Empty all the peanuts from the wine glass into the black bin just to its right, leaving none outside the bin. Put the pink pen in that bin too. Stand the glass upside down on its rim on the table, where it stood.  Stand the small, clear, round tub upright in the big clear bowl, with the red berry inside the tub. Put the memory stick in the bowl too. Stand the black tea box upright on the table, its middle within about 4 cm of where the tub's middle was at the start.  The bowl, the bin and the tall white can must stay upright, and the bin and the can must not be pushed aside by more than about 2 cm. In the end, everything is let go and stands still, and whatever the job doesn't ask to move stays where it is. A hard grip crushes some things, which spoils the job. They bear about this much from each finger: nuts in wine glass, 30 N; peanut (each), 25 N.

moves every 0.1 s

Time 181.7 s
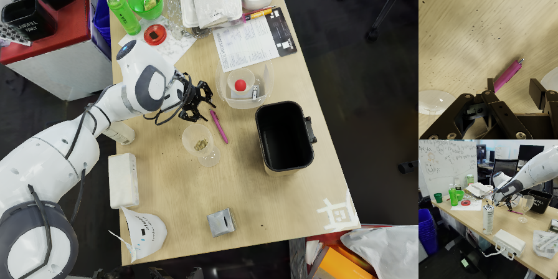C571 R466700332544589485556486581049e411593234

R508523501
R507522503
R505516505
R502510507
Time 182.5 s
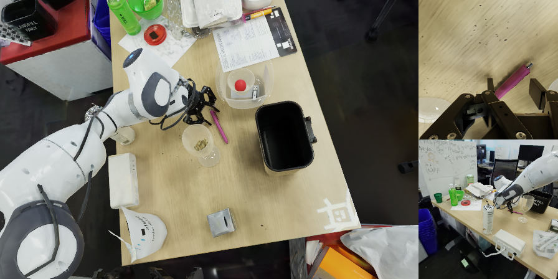C571 R468705331545588485555485582049e411596234

R499505507501500502460
R500506506501500502460
R500505504500500502460
R499503502500500501465
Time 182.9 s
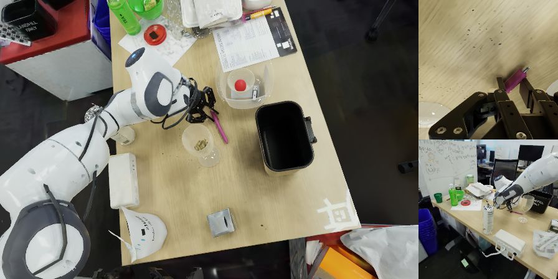C571 R468706332544589487556485582020e412597235

R498502501500500501475
R498502500499500500486
R498502499499500500489
R499502498499500500489
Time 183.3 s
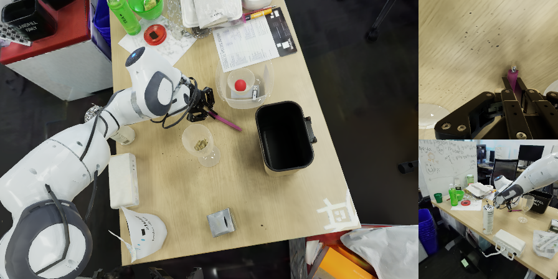C571 R468706333544589487556485582012e413598235

R499502498499500500489
R499502498
R499502498
R499502498
R499502498
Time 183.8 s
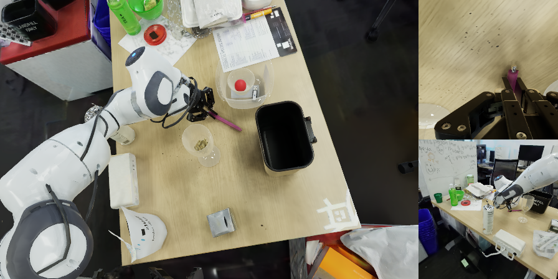C571 R468706333544589487556485582011e413598235

R499502498
R499502498
R496497497
R493492495
R489484493
R484475491499500501490
R481456486499499503490
R480438481499498505490
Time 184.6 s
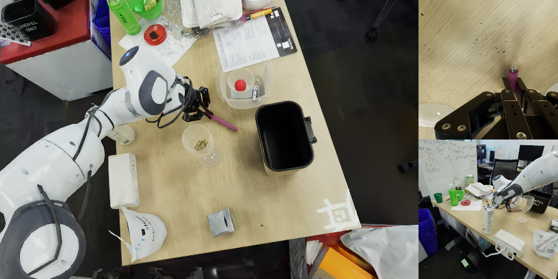C571 R464703333543589487555486582011e411594234

R489418475498496509490
R497405470497494513490
R509402463496492518490
R518404458495491521490
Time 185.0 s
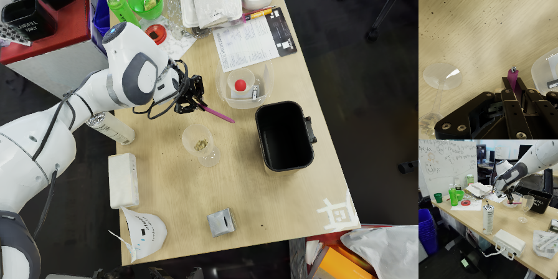C571 R463683331537592488551491586011e408578231

R524410455495490524490
R528415455496489526490
R531424455498488529490
R532430455500488532490
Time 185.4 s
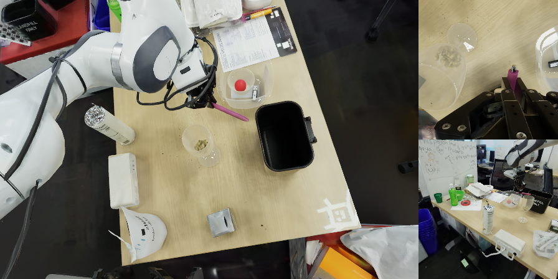C571 R475656321514598486541507591011e420557224

R540441456503487534490
R546450458506486535490
R554464463511485535490
R559474468514484534490
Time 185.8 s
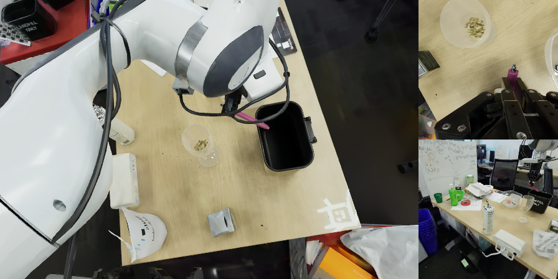C571 R490643309481598492524512596011e438549217

R560485474516484532490
R560493479518485530490
R553505486516488524490
R546515492514490519490
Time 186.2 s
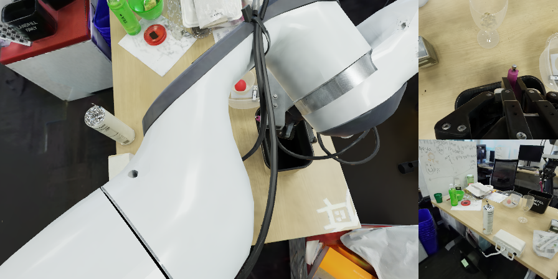C571 R508641300452588506509499600011e458554213

R529526499509492511490
R516533504505494506490
R505540506502496502490
R500544506
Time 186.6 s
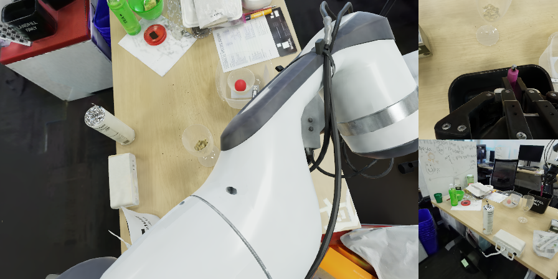C571 R514651298444582508504493600011e468564214

R501544505
R504543504
R506540503500501497490
R506537503500502497490
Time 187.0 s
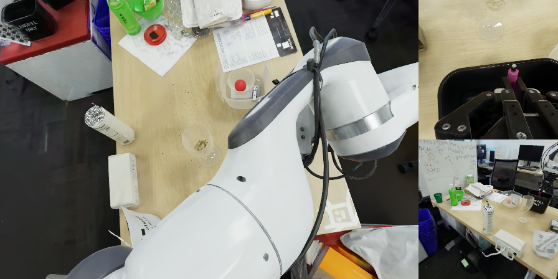C571 R512664299443582507503493600011e469571216

R507534503501502497490
R507531503501501497490
R507528503501501497490
R507526503500501497490
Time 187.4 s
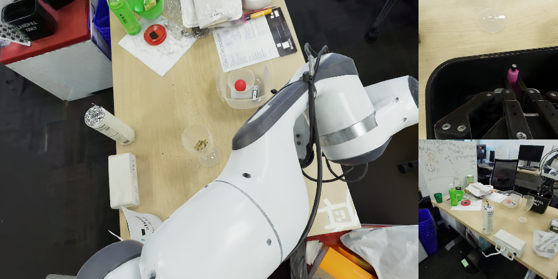C571 R512674299443582507503493600011e470575217

R507523503500502497490
R507520502501502497490
R507513502501501497490
R507506502e504501498
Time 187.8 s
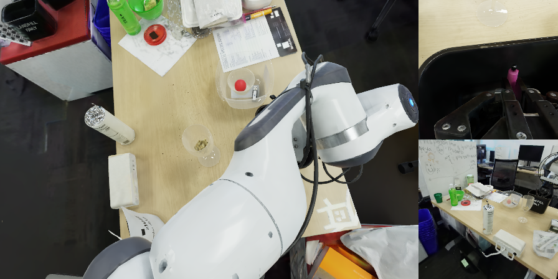C571 R512680299443582508503493600011e470578218

R507501502
R508500501
R509500499499501497490
R508501498498501496490
